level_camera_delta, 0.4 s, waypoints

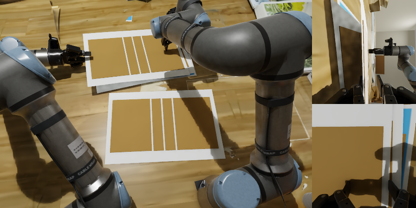R 99 830 747, -12 99 -3, 97 12 22, 80. L -310 780 654, 96 18 21, 17 -98 4, 32. Camera 852, 1 89 46, 100 -1 0

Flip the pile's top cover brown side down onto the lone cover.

R518467505502500500499 L498498501501499496482
